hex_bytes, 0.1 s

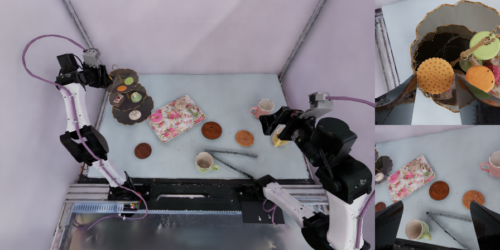R 270 523 329, -19 26 94, 95 31 11, 84. L -403 661 641, 25 55 80, 96 -2 -29, 46. Camera 951, -2 86 51, 100 2 0

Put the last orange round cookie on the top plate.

8008008008008008000007F17FE80780080080077E
